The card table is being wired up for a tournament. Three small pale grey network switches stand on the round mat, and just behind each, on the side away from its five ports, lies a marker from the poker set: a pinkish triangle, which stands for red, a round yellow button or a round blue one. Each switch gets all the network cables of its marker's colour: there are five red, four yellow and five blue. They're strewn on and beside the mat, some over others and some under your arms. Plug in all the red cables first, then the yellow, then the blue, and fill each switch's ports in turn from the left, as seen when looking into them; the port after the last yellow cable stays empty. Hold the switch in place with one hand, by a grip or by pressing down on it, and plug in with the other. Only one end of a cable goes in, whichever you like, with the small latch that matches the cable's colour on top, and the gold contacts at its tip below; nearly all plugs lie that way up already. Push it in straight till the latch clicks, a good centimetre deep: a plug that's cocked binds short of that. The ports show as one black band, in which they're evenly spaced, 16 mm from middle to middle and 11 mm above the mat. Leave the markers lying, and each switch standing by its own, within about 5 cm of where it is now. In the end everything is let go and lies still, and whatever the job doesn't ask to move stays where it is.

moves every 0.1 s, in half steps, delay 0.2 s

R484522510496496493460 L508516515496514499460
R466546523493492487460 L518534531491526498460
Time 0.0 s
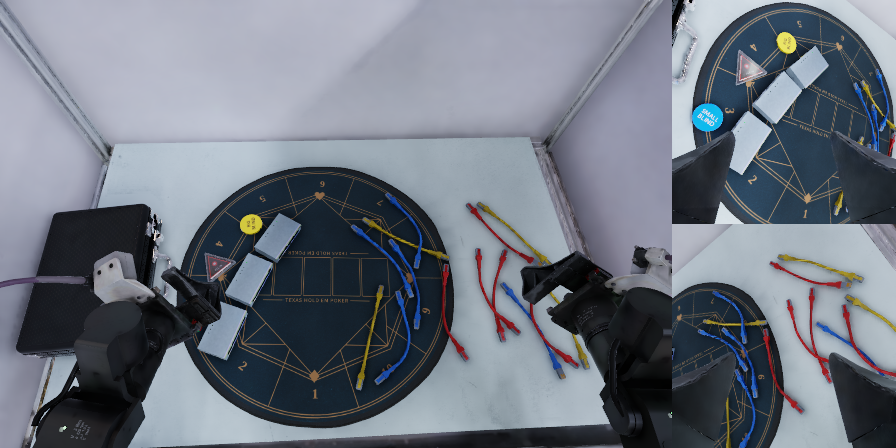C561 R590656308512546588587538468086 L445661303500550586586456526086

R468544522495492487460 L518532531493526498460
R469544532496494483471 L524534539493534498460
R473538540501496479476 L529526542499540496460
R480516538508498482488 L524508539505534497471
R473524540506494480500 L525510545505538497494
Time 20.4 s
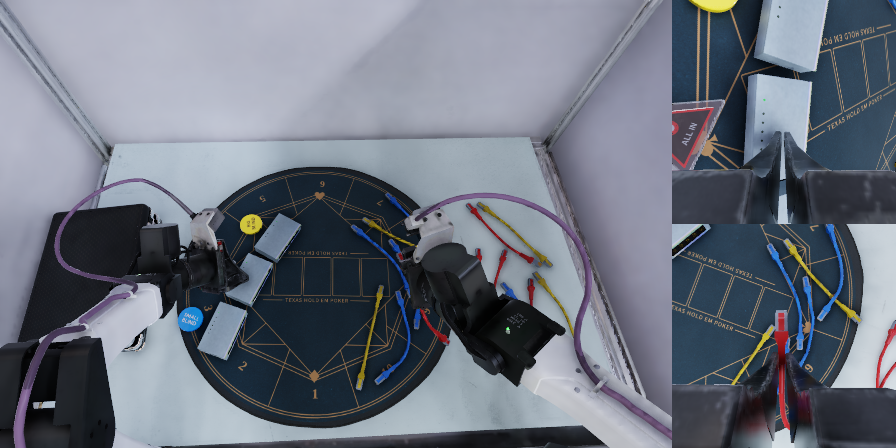C561 R532667315469561573591498541005 L457702326556565551582450473000

R413468490509462510495
R404466486509456510495
R401466483507454511495
R415466488507462511495
R403468482507456511495
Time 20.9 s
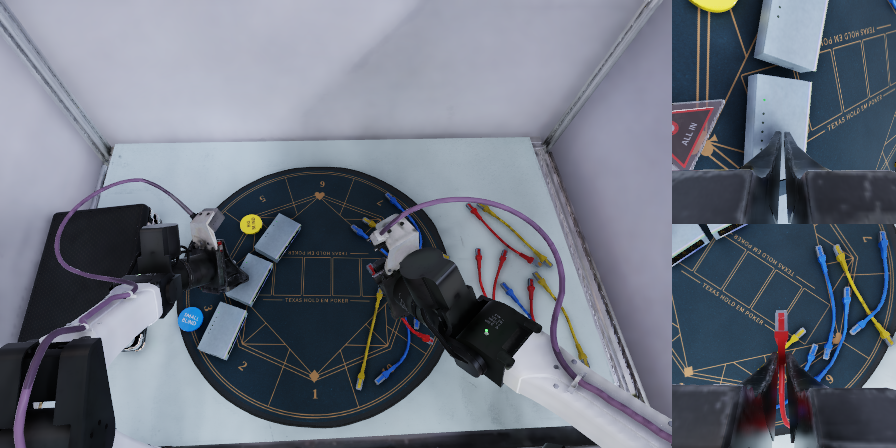C561 R522668312456562565582498557006 L457702326556565551582450474000

R400470477507452511495
R413466482507460511495
R405468480507454513495
R400470477505452511495
R413468482507460513495
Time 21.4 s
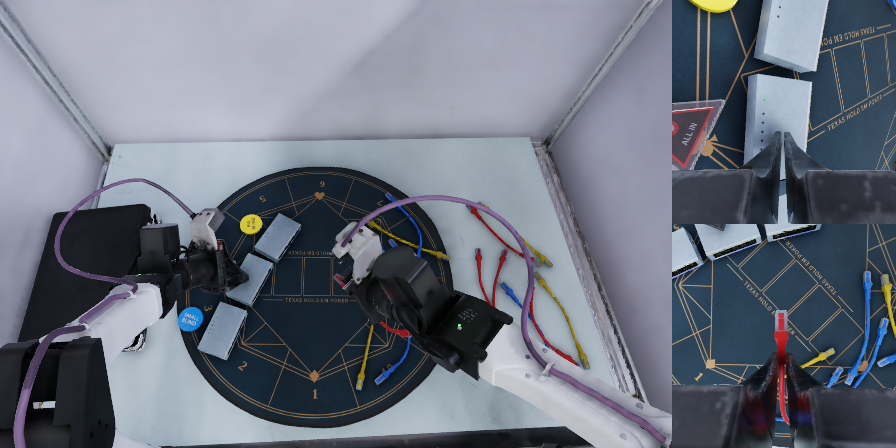C561 R508669309441563551565499576006 L457702326556565551582450474000

R408480479505456511495
R414492476505452511495
R414512486505460511495
R416534492505472513495
R423546496505482513494
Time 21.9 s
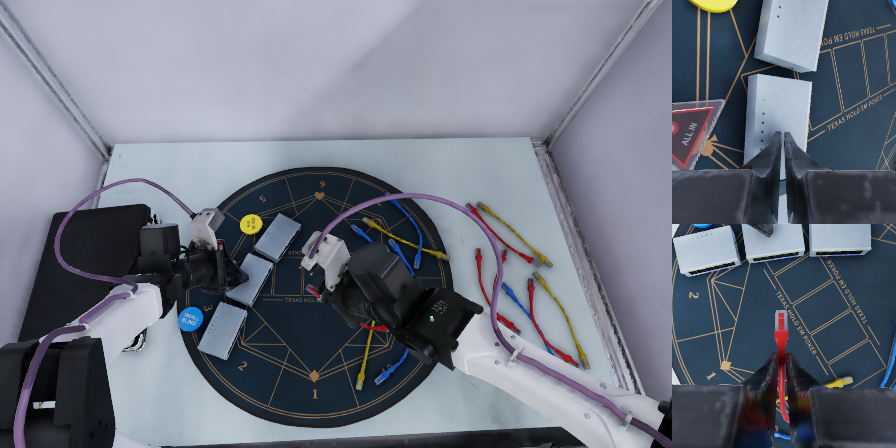C561 R496673306431563536547500588006 L457702326556565551582450474000

R438528499505488513494
R449540500505490511494
R455552501505492511494
R453564503504494509494
R458558498502494508494
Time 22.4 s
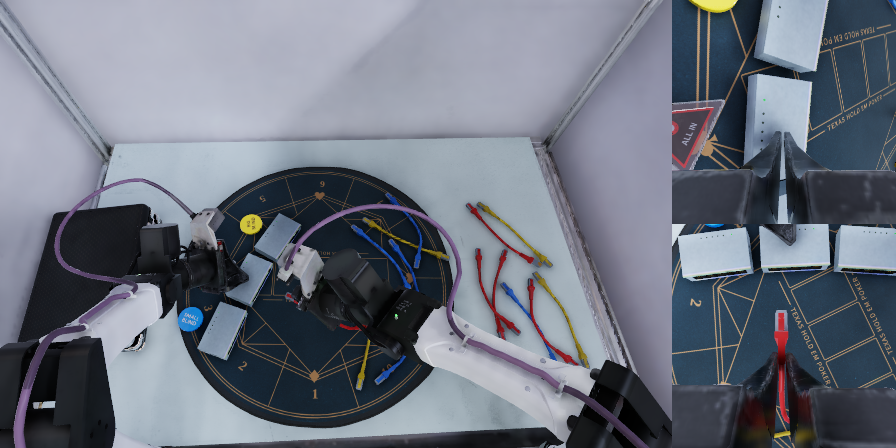C561 R487683307428561533542500591006 L457702326556565551582450474000

R457546500502494508494
R460528504504496509494
R458522506505496511495
R462520503504496509495
R464514503502496510495
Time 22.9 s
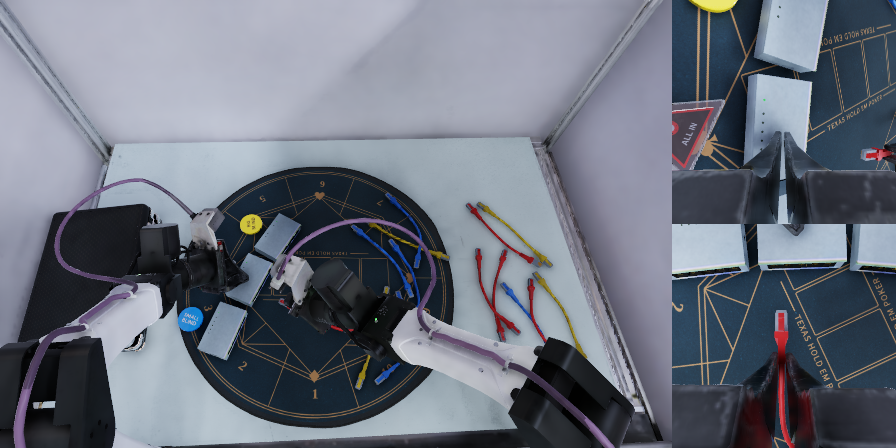C561 R484695308428562532541500591006 L457702326556565551582450474000

R466506502502496510495
R466498502504498509495
R466496502504498509495
R466494502504498509495
R464494505504498509495
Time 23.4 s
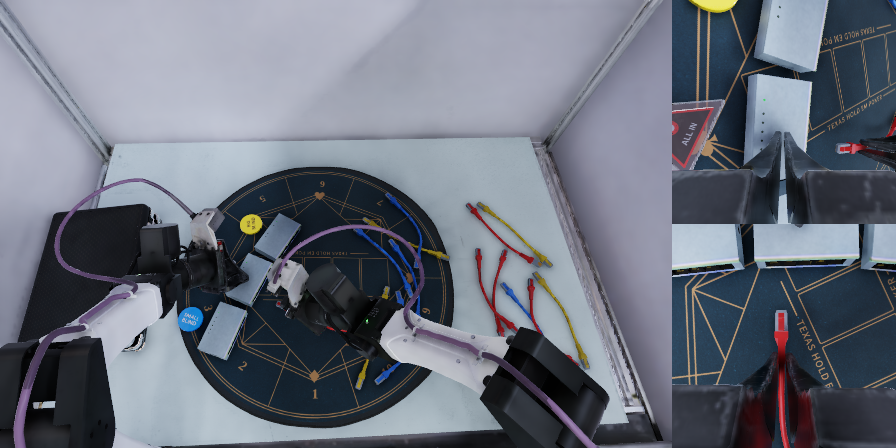C561 R482701309428562531540500591006 L457702326556565551582450474000

R466488506504498509495
R468482506505498511495
R468474506505498511495
R468470506505498511495
R470470503505498511495
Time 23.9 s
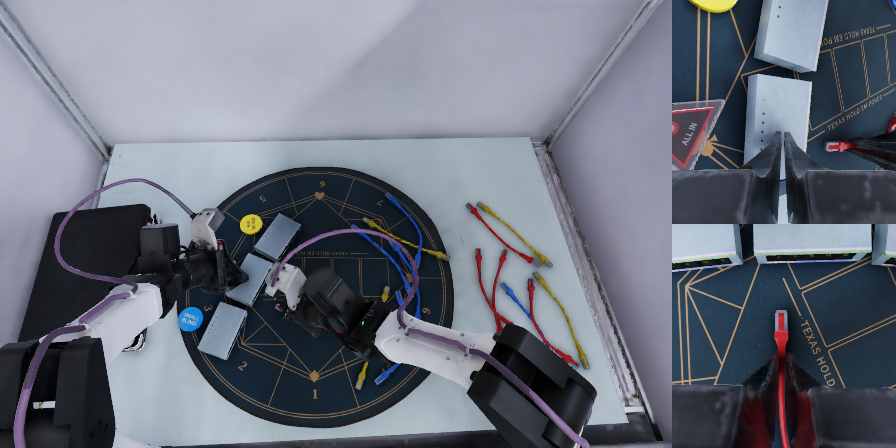C561 R481704309429563531540500592006 L457702326556565551582450474000

R470472503505498511495
R474474502504498509495
R482482500502498508495
R492492500
hold
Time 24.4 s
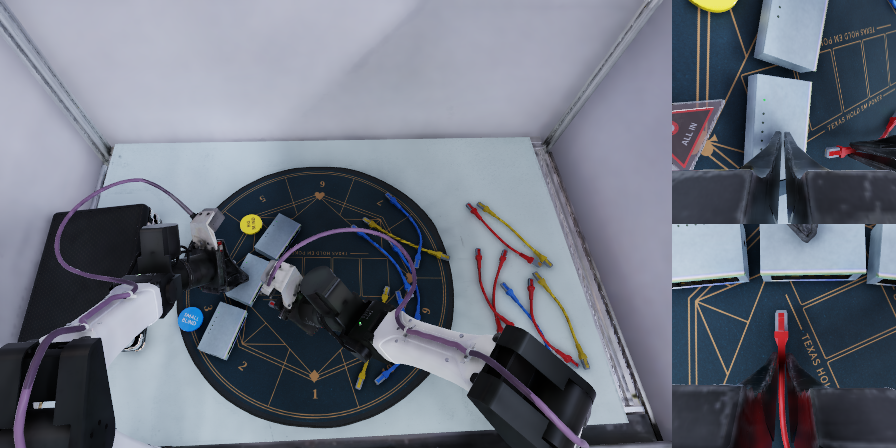C561 R478701309426559532539499592006 L457702326556565551582450474000

hold
R501504498
R501504498
R501504498
R504504499
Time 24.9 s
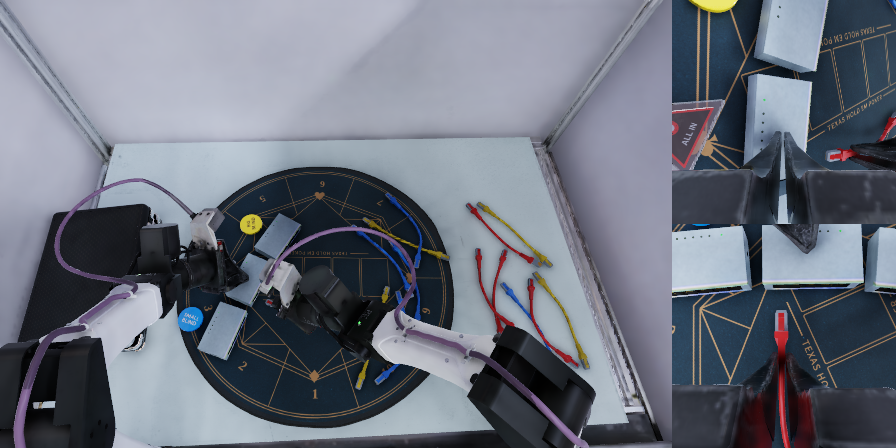C561 R477700309425558532539500592006 L457702326556565551582450474000

R502504500
R502502501
R502502500
R504502501
hold
R497506503 L496516484490498502500
R491508504 L493530473485498506500
R485510506 L492540465479498507500
R484506510 L490548457475496508500
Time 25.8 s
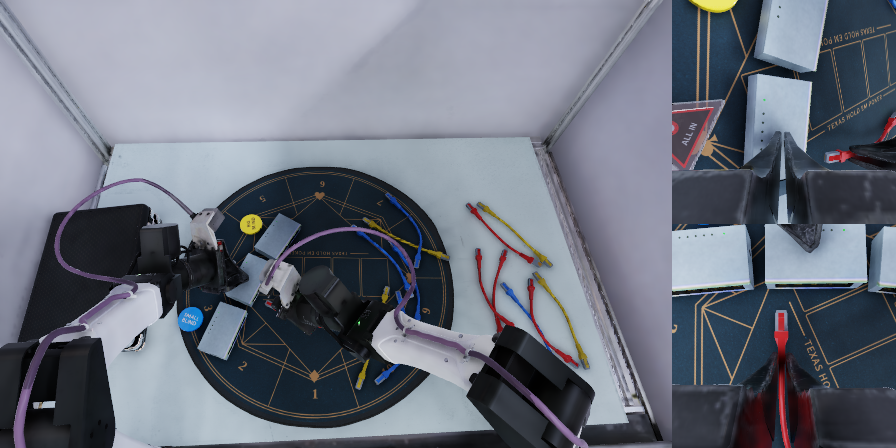C561 R476701309425558531539501592006 L457702326556565551582450474000

R486500510 L491552453471496509500
R483500508 L491550453471496509500
R481500509 L491550453471496509500
R480504509 L489550455473496509500
R481504509 L489550455473496509500
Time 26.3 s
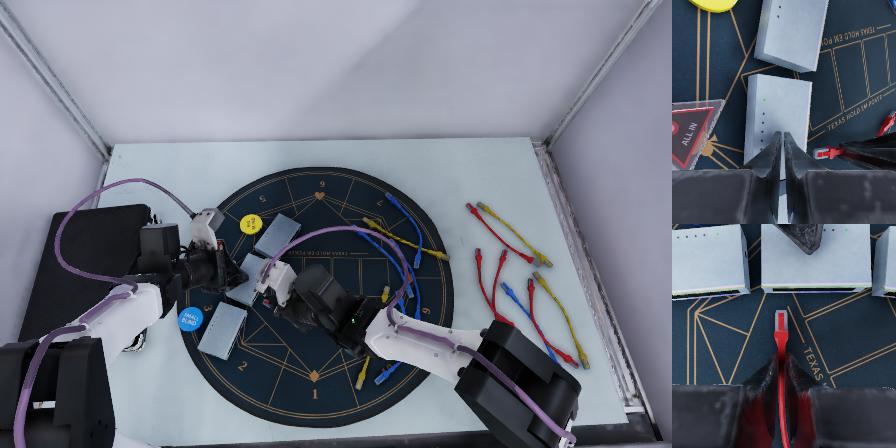C561 R475703311425559531539501592006 L457702326556565551582450474000

R484502504 L489550455473496509500
R488498503 L489550455473496509500
R492496500 L489550455473496509500
R492494500 L489550455473496509500
R494494499 L489550455473496509500
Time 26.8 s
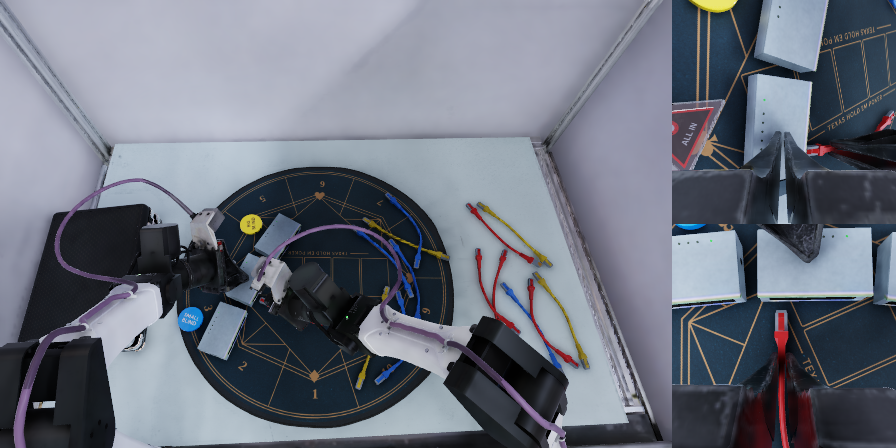C561 R473705312425559531539501592006 L457702326556565551582450474000

R494496499 L489550455473496509500
R494496499 L489550455473496509500
R492500500 L489550455473496509500
R491502504 L489550455473496509500
R495504505 L489550455473496509500
R501506504 L489550455473496509500
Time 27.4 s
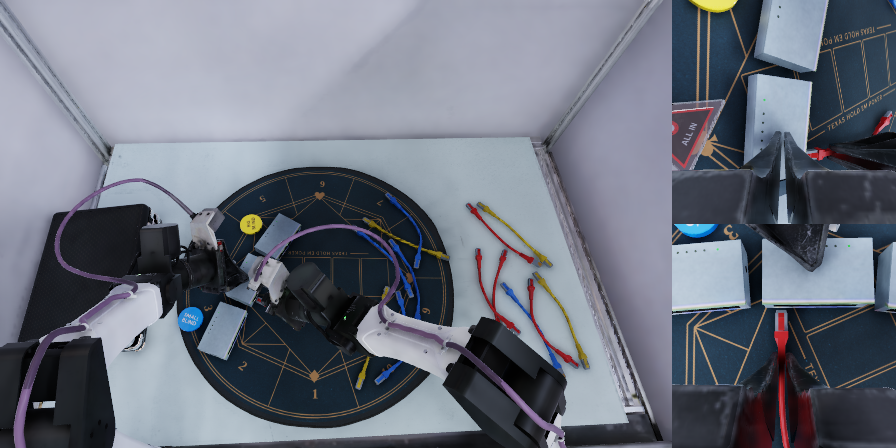C561 R470704312424558531538501592006 L457702326556565551582450474000

R505506503 L489550455473496509500
R505504503 L489550455473496509500
R505504503 L489550455473496509500
R505504503 L489550455473496509500
R504504501 L489550455473496509500
R504504501 L489550455473496509500
R504504501 L489550455473496509500
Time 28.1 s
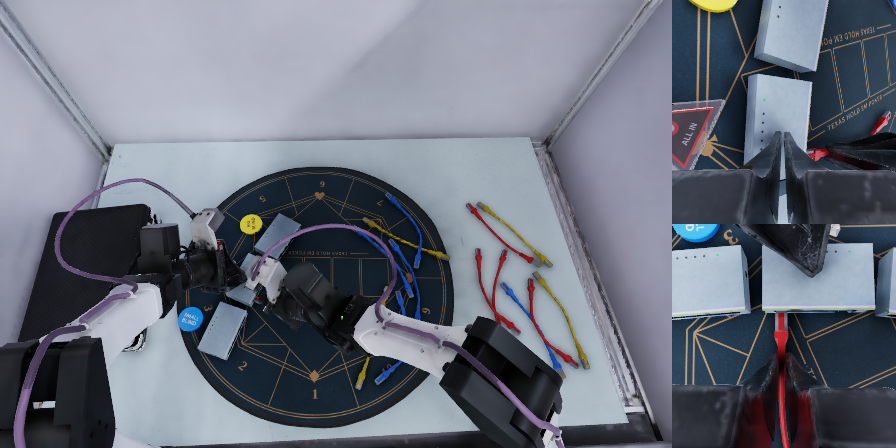C561 R470704312424558531538501592006 L457702326556565551582450474000

R504504499 L489550455473496509500
L489550455473496509500
L489550455473496509500
L489550455473496509500
L489550455473496509500
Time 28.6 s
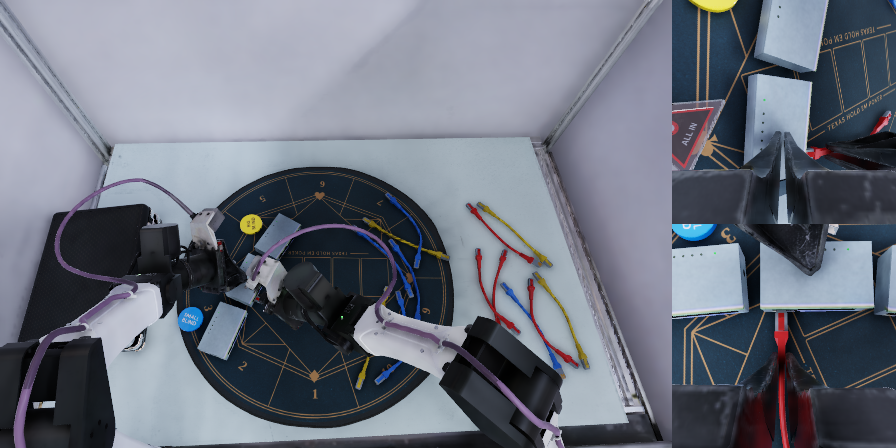C561 R470704312425558532539500592006 L457702326556565551582450474000

L489550455473496509500
L489550455473496509500
R501500498 L489550455473496509500
L489550455473496509500
L489550455473496509500
L489550455473496509500
L489550455473496509500
L489550455473496509500
L489548455473496509500
L489550455473496509500
L489550455473496509500
L489550455473496509500
R500500498 L489550455473496509500
L489550455473496509500
L489550455473496509500
L489550455473496509500
L489550455473496509500
L489550455473496509500
L489550455473496509500
L489550455473496509500
L489550455473496509500
R498500500 L489550455473496509500
R496498501 L489550455473496509500
R495498503 L489550455473496509500
R493498504 L489550455473496509500
R493498504 L489550455473496509500
R493498504 L489550455473496509500
R493498506 L489550455473496509500
R493496506 L489550455473496509500
R493496506 L489550455473496509500
R493498506 L489550455473496509500
R493496506 L489550455473496509500
R495498505 L489550455473496509500
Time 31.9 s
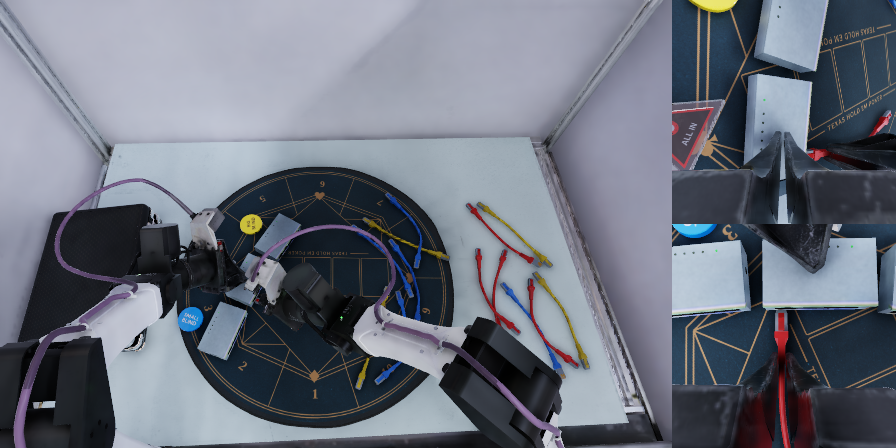C561 R470704312425559531539500592006 L457702326556565551582450474000

L489550455473496509500
L489550455473496509500
L489550455473496509500
L489550455473496509500
R491492504503500503495 L489550455473496509500
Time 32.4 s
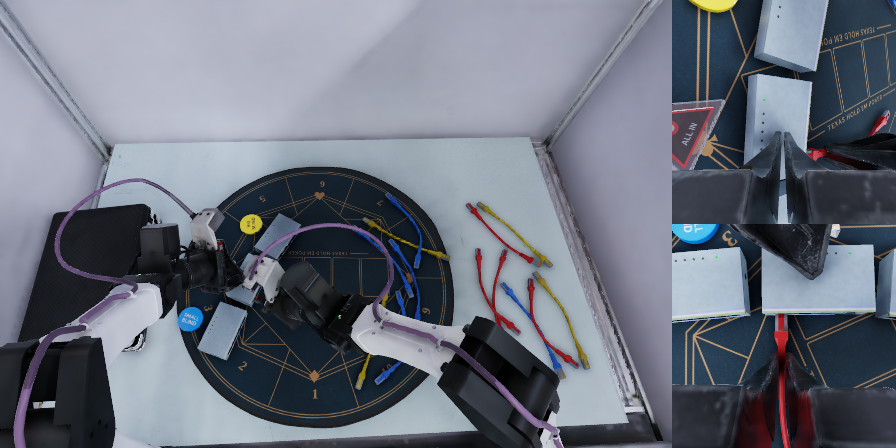C561 R469704312425558531539500592006 L457702326556565551582450474000

R480484509504500507495 L489550455473496509500
R470476513506500509495 L489550455473496509500
R463466515509498512494 L489550455473496509500
R468466512509498512495 L489550455473496509500
R475468508507498511495 L489550455473496509500
R481474507506500509495 L489550455473496509500
R487480505506500507495 L489550455473496509500
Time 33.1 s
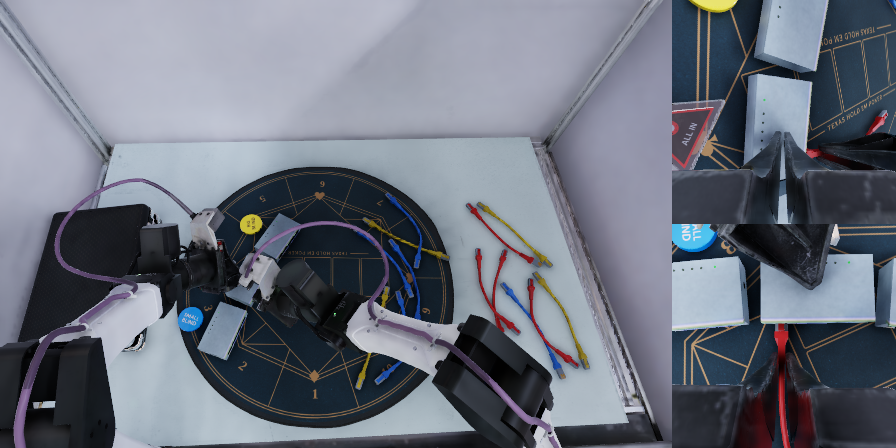C561 R467704314425558532539500592006 L457702326556565551582450474000

R489484505503500505495 L489550455473496509500
R492490502 L489550455473496509500
R496494501502500501495 L489550455473496509500
R500498500500500500495 L489550455473496509500
R502500500 L489550455473496509500
R500500498 L489550455473496509500
L489550455473496509500
L489550455473496509500
L489550455473496509500
L489550455473496509500
L489550455473496509500
L489550455473496509500
L489550455473496509500
R502500500500500500514 L489550455473496509500
R502500500500500500507 L489550455473496509500
R507494496500500500505 L489550455473496509500
R511488495 L489550455473496509500
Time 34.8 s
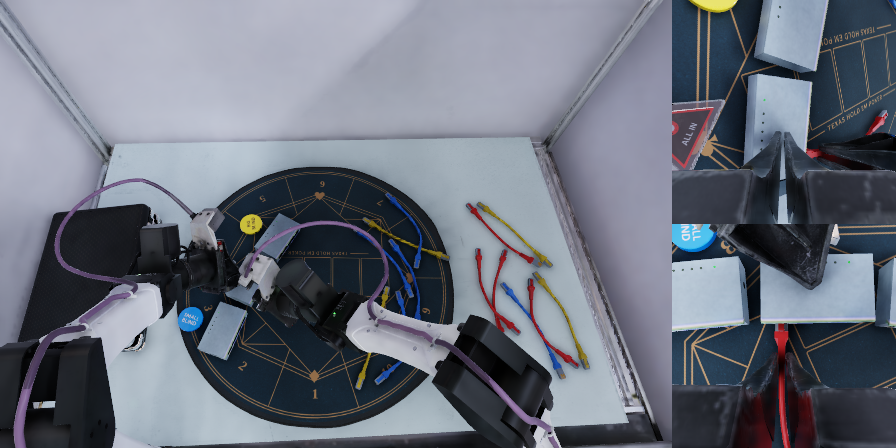C561 R467704313425559532539500592015 L457702326556565551582450474000

R517442492 L489550455473496509500
R520394491 L489550455473496509500
R548368503500504500500 L489550455473496509500
R571342520503508505500 L489550455473496509500
R558368525506508507500 L489550455473496509500
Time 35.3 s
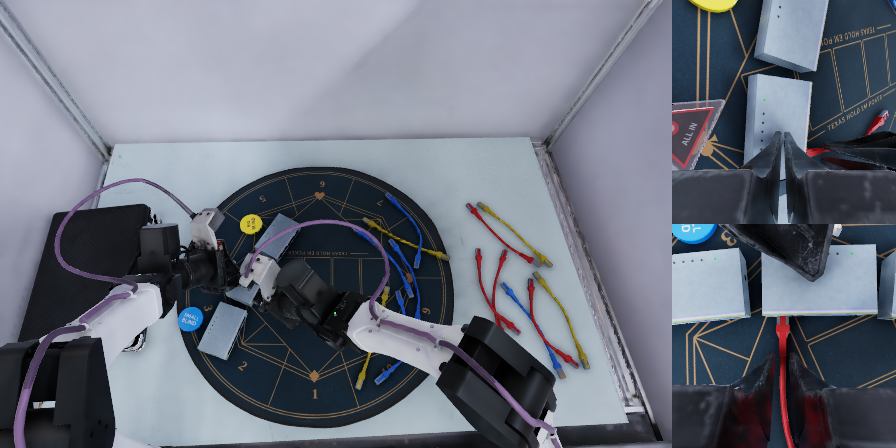C561 R469703312427561530539501592012 L457702326556565551582450474000

R572416534503510505500 L489550455473496509500
R582470534500510500500 L489550455473496509500
R596502530497510497500 L489550455473496509500
R585504521497506497500 L489550455473496509500
R582486523500506500500 L489550455473496509500
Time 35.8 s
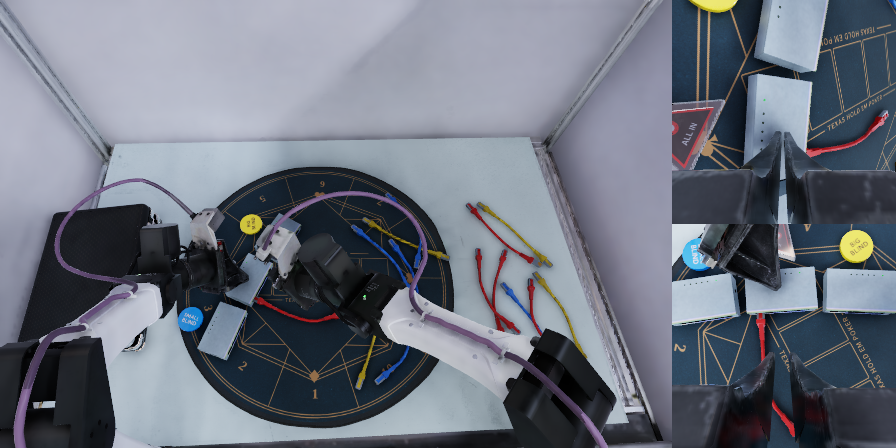C561 R479685318427558537546500589012 L457702326556565551582450474000

R576472525505504503500 L489550455473496509500
R587472528505504505500 L489550455473496509500
R574474523505502505500 L489550455473496509500
R574476527505504505500 L489550455473496509500
R573476528507504504500 L489550455473496509500
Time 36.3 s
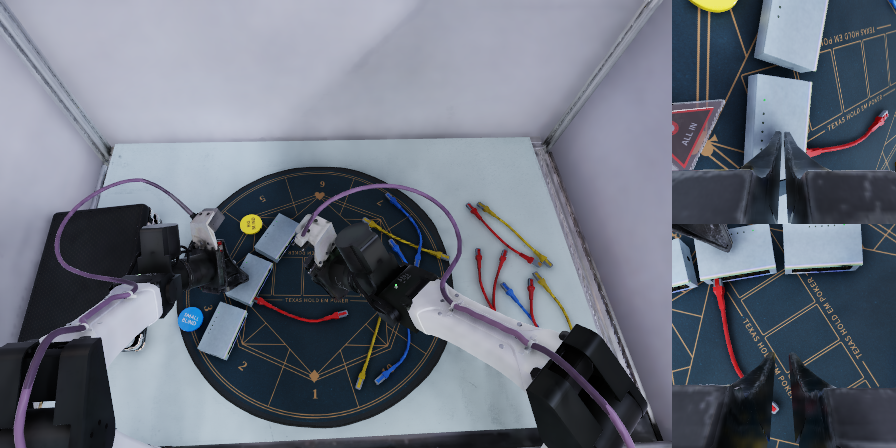C561 R496688325433561542554502584012 L457702326556565551582450474000

R581478530507504504500 L489550455473496509500
R568474525507502504500 L489550455473496509500
R569472529510502506500 L489550455473496509500
R570474526510502506500 L489550455473496509500
R583480527507504504500 L489550455473496509500
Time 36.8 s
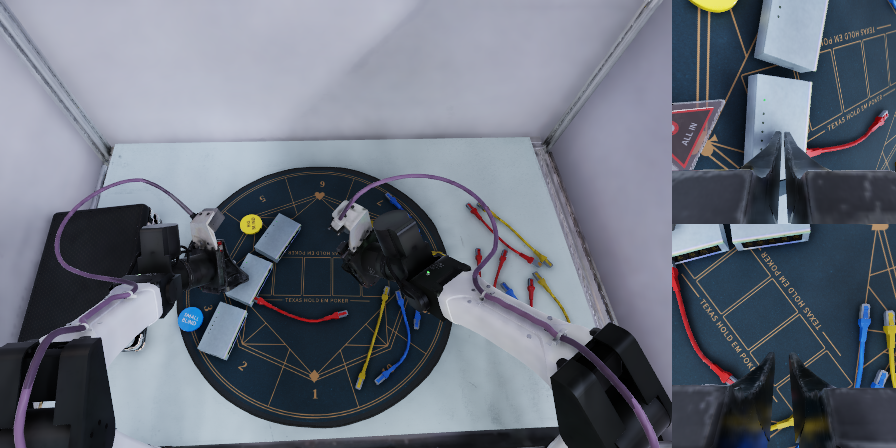C561 R510688331436561547560502580012 L457702326556565551582450474000

R568478525507502504500 L489550455473496509500
R568476527509504504500 L489550455473496509500
R567478523507502504500 L489550455473496509500
R580480526507504504500 L489550455473496509500
R567478521507502504500 L489550455473496509500
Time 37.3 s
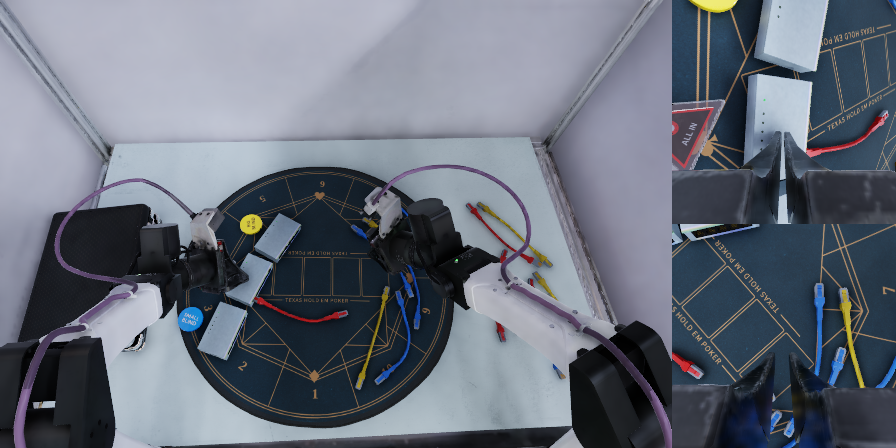C561 R522689337439561551565502576012 L457702326556565551582450474000

R571480522507502504500 L489550455473496509500
R569480520507500502500 L489550455473496509500
R577482522507502502500 L489550455473496509500
R566482517507502502500 L489550455473496509500
R568484519507502502500 L489550455473496509500
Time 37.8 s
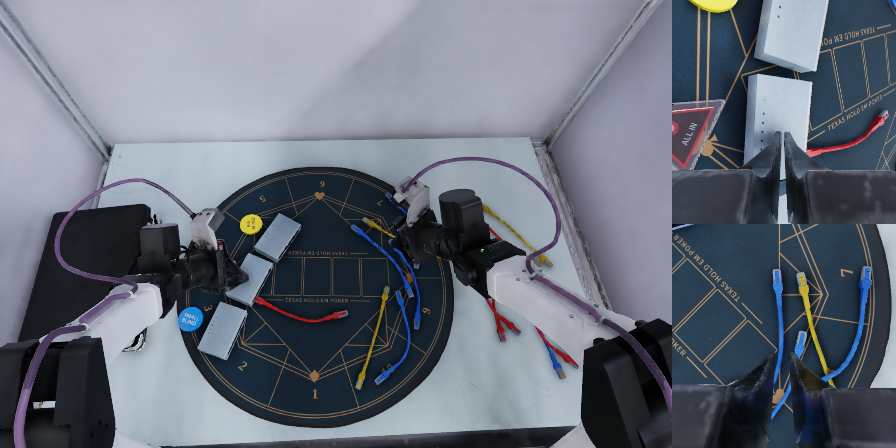C561 R537688344443560556570502571012 L457702326556565551582450474000

R568486519505500503500 L489550455473496509500
R578488524505502503500 L489550455473496509500
R564488519 L489550455473496509500
R565490523502502501500 L489550455473496509500
R564492526502500501500 L489550455473496509500
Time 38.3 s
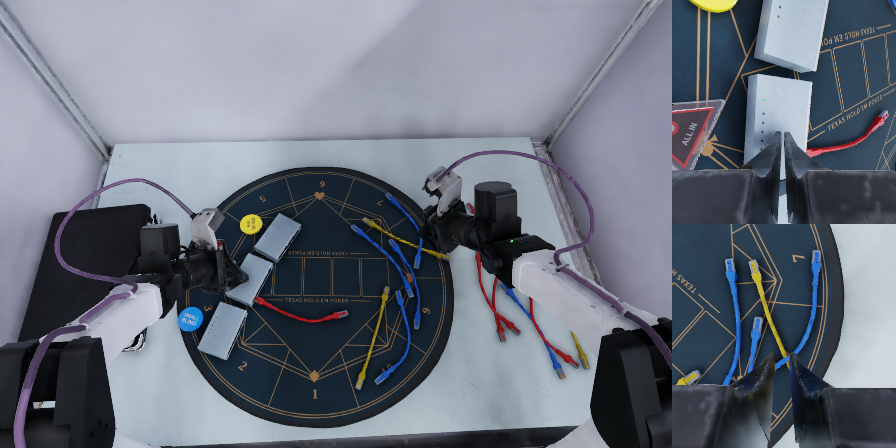C561 R550688349446559560575501566012 L457702326556565551582450474000

R574494534502502501500 L489550455473496509500
R564500526 L489550455473496509500
R568504525498502500500 L489550455473496509500
R563504524498502500500 L489550455473496509500
R573500532500504502500 L489550455473496509500
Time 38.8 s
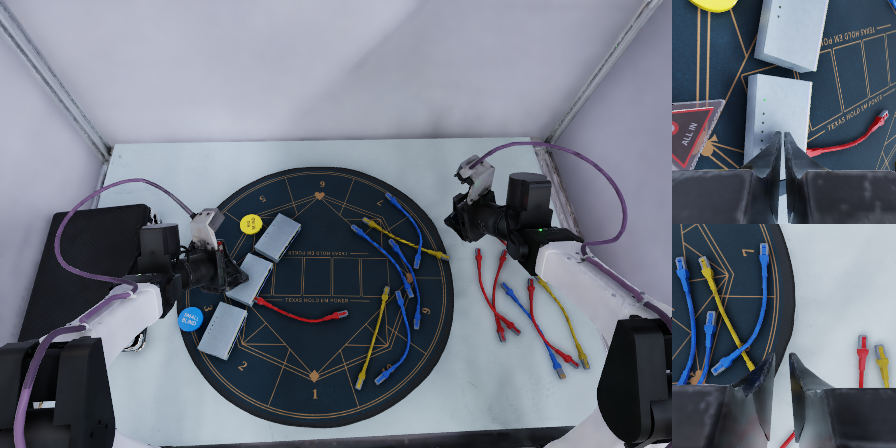C561 R564687356451558565580500560012 L457702326556565551582450474000

R561502522 L489550455473496509500
R567506523499504502500 L489550455473496509500
R565510523498502500500 L489550455473496509500
R571510528499504502500 L489550455473496509500
R561510522 L489550455473496509500
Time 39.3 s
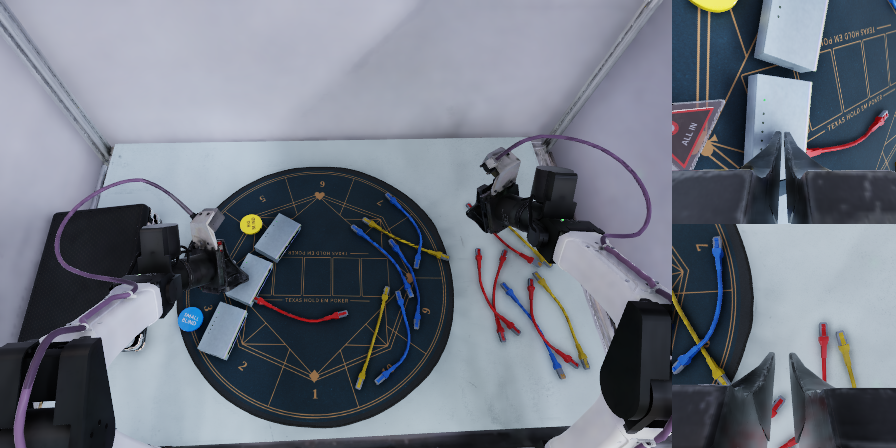C561 R577688362456558568584500554012 L457702326556565551582450474000

R542526511 L489550455473496509500
R517534502 L489550455473496509500
R506540499500492502500 L489550455473496509500
R504536501502492501500 L489550455473496509500
R502530501504494501500 L489550455473496509500
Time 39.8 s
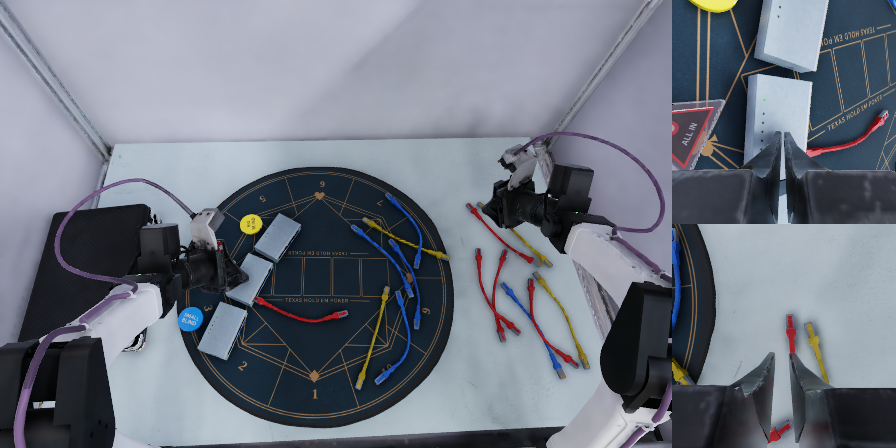C561 R586693365459559569586501551012 L457702326556565551582450474000

R503530497504494501500 L489550455473496509500
R505530495502494501500 L489550455473496509500
R504532493500494502500 L489550455473496509500
R506534492500494502500 L489550455473496509500
R506532490500494502500 L489550455473496509500
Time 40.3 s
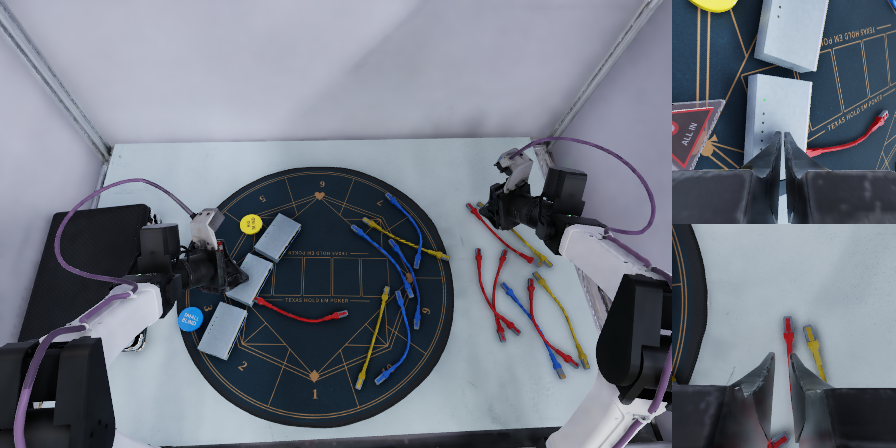C561 R586696367459558570586500551012 L457702326556565551582450474000

R505526488500494502500 L489550455473496509500
R505520488500494502500 L489550455473496509500
R503516489500494502500 L489550455473496509500
R503514489500494502500 L489550455473496509500
R503516487500494502500 L489550455473496509500
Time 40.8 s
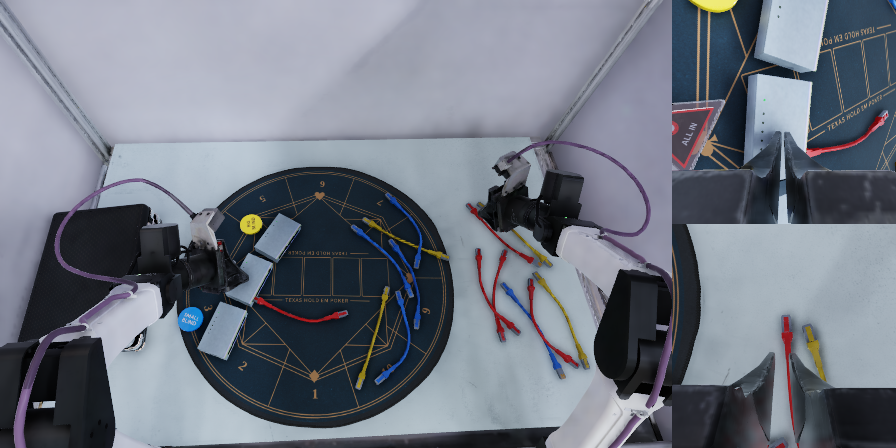C561 R587699367459558570586500551012 L457702326556565551582450474000

R503516487499494502500 L489550455473496509500
R503514489 L489550455473496509500
R501508494 L489550455473496509500
R497504497 L489550455473496509500
R495502497 L489550455473496509500
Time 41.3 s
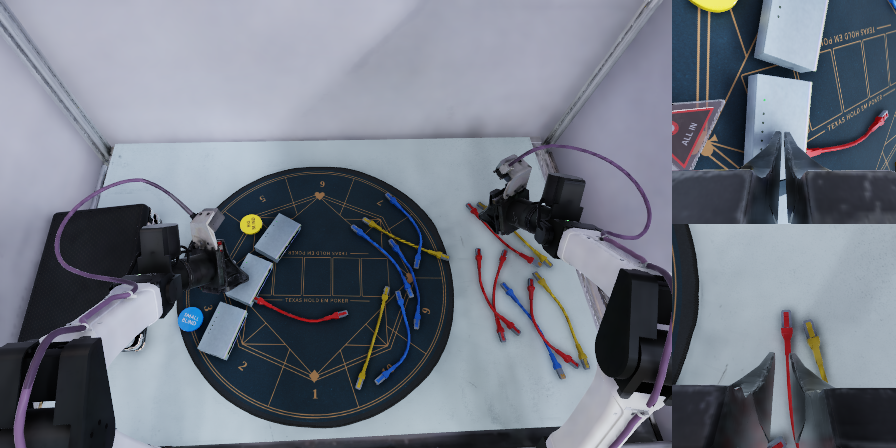C561 R588700366457558569585500553012 L457702326556565551582450474000

L489550455473496509500
L489550455473496509500
L489550455473496509500
R501510506500500500516 L489550455473496509500
R505516511500500500516 L489550455473496509500
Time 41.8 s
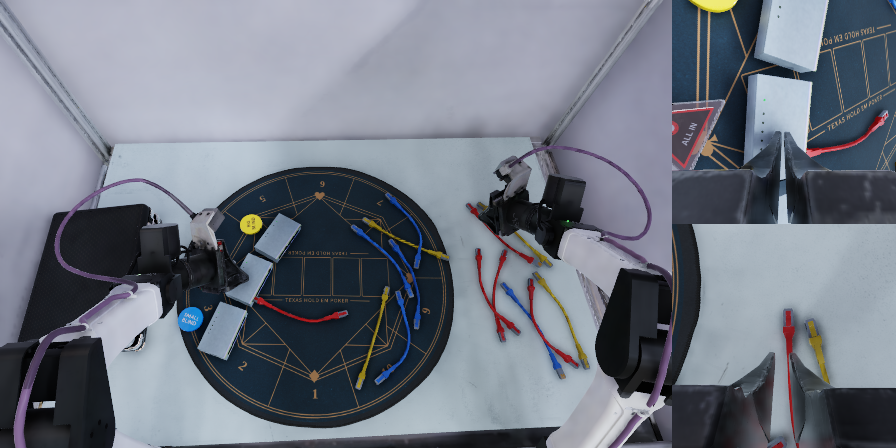C561 R587701366456558569585501553012 L457702326556565551582450474000

R506520515500500502512 L489550455473496509500
R505518513 L489550455473496509500
R506506515 L489550455473496509500
R506496517508502498500 L489550455473496509500
R506496517508502498500 L489550455473496509500
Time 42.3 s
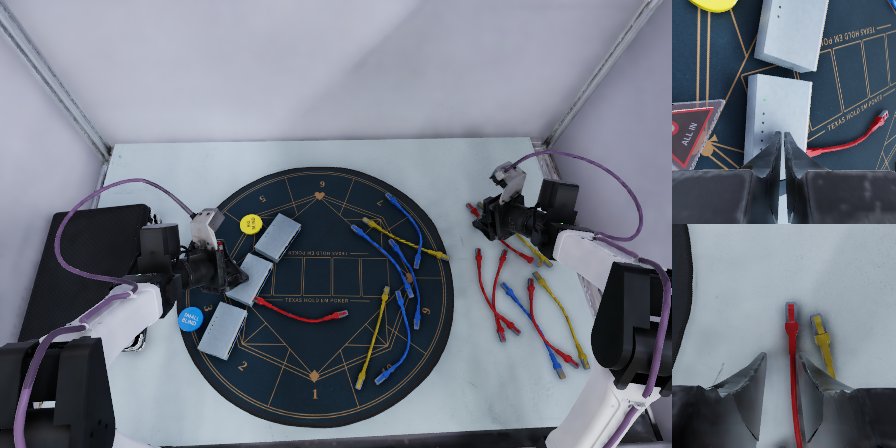C561 R587707365455560567584503554027 L457702326556565551582450474000

R507504513506502499500 L489550455473496509500
R506508509 L489550455473496509500
R505506505 L489550455473496509500
R505502503 L489550455473496509500
R505500503 L489550455473496509500
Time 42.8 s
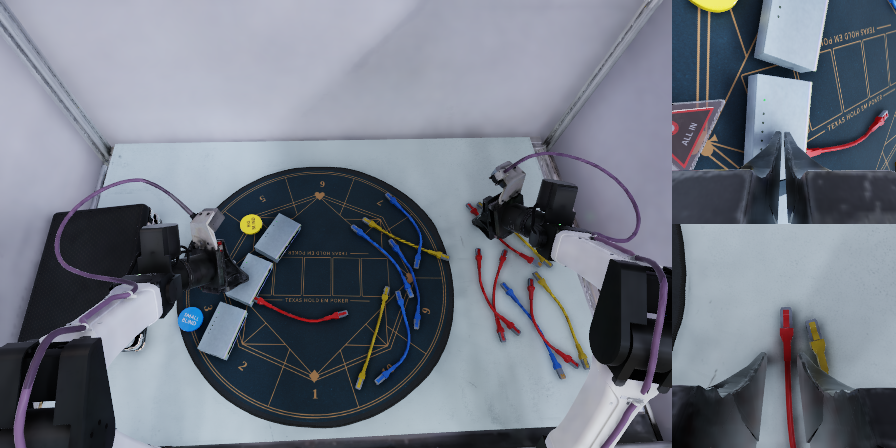C561 R587707367456558568584501554027 L457702326556565551582450474000

R505500503 L489550455473496509500
R505500503 L489550455473496509500
R505500503 L489550455473496509500
R504500501 L489550455473496509500
R504500501 L489550455473496509500
R504500501 L489550455473496509500
L489550455473496509500
L489550455473496509500
L489550455473496509500
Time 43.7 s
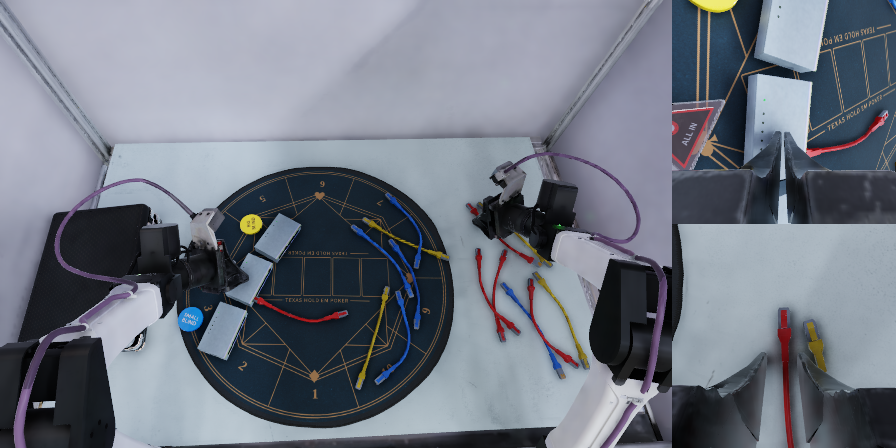C561 R588707367456558569584501554027 L457702326556565551582450474000

L489550455473496509500
R500500502500500500472 L489550455473496509500
R500500502500500500472 L489550455473496509500
R500500500500500500482 L489550455473496509500
R500500500500500500495 L489550455473496509500
R500500500500500500495 L489550455473496509500
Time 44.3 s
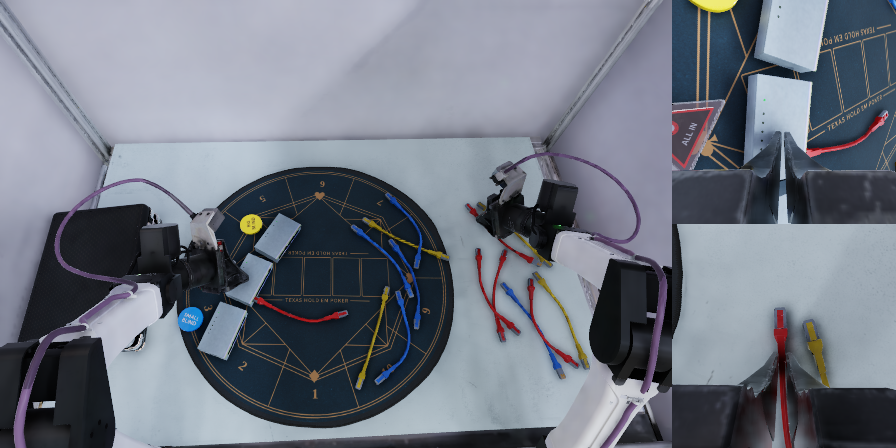C561 R588707367456558569584501554006 L457702326556565551582450474000

R500500500500500500495 L489550455473496509500
L489550455473496509500
L489550455473496509500
L489550455473496509500
L489550455473496509500
R500484500 L489550455473496509500
R500470500 L489550455473496509500
R500424500 L489550455473496509500
R500378500 L489550455473496509500
R500334502 L489550455473496509500
R501342506506500499495 L489550455473496509500
R501326504508500498495 L489550455473496509500
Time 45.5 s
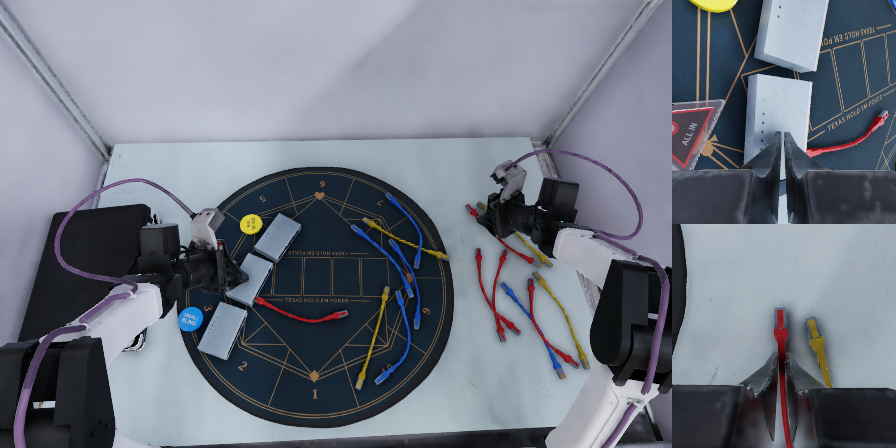C561 R588702367455560566584504553006 L457702326556565551582450474000

R496334493 L489550455473496509500
R494330485 L489550455473496509500
R465336465500496500495 L489550455473496509500
R435344442502490500495 L489550455473496509500
R438388441500490500495 L489550455473496509500
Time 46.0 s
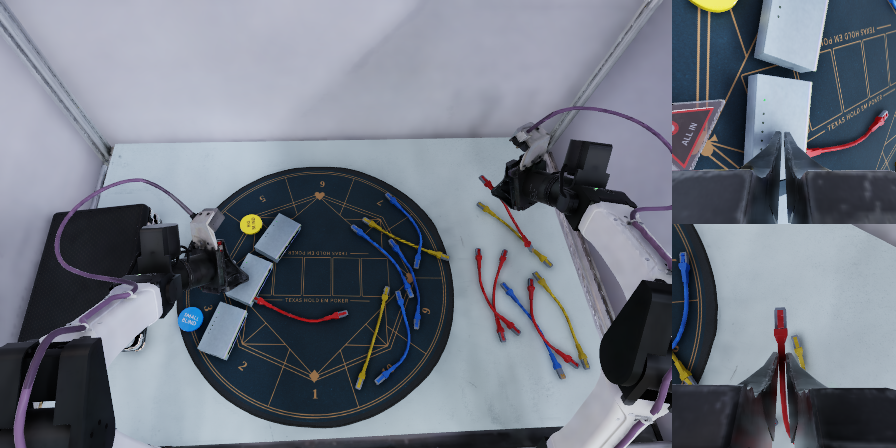C561 R588676371456558569585501553006 L457702326556565551582450474000

R424422440500488500495 L489550455473496509500
R422452443500486500495 L489550455473496509500
R417470436498486500495 L489550455473496509500
R431472443500490500495 L489550455473496509500
R431468445502490501495 L489550455473496509500
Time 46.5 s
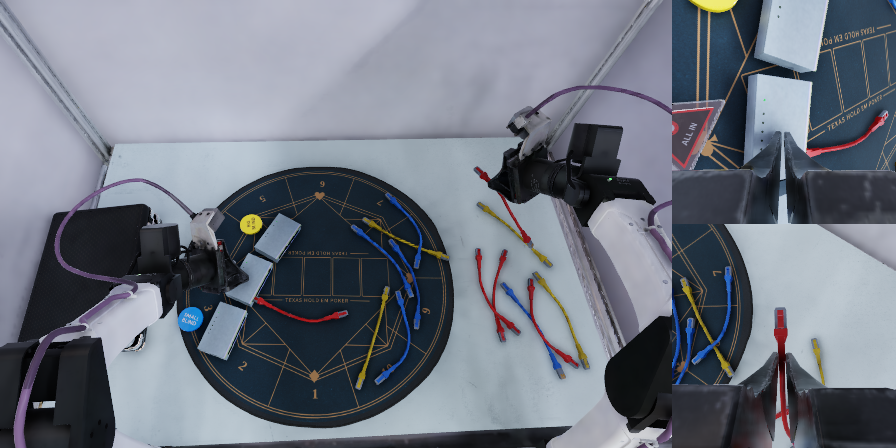C561 R576666362451559565580501560006 L457702326556565551582450474000

R431466445504490501495 L489550455473496509500
R422468441504488501495 L489550455473496509500
R433464454506490501495 L489550455473496509500
R432460457511490502495 L489550455473496509500
R432462457511490502495 L489550455473496509500
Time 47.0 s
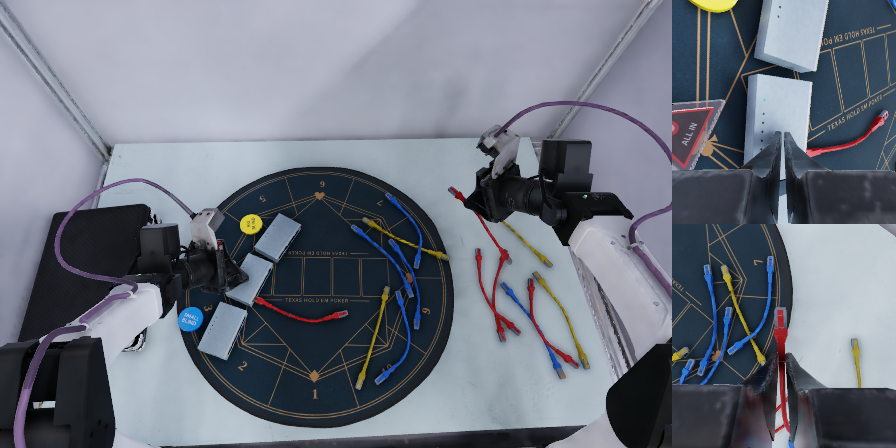C561 R563668352446561558574503567006 L457702326556565551582450474000

R423466446509490502495 L489550455473496509500
R434462458509490502495 L489550455473496509500
R434462458511490503495 L489550455473496509500
R436464458511492503495 L489550455473496509500
R424470448509490502495 L489550455473496509500
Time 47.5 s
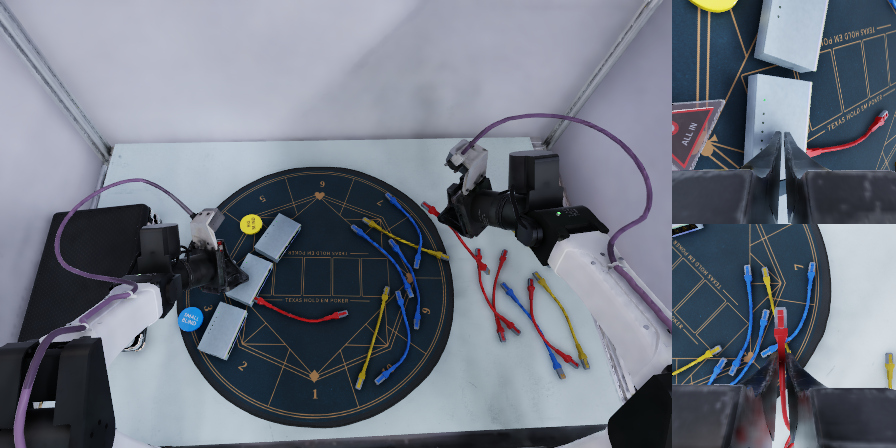C561 R550667345441560553569503573006 L457702326556565551582450474000

R434466458509490502495 L489550455473496509500
R434464458509490504495 L489550455473496509500
R438468457509492504495 L489550455473496509500
R428470447509490504495 L489550455473496509500
R438468457509492504495 L489550455473496509500
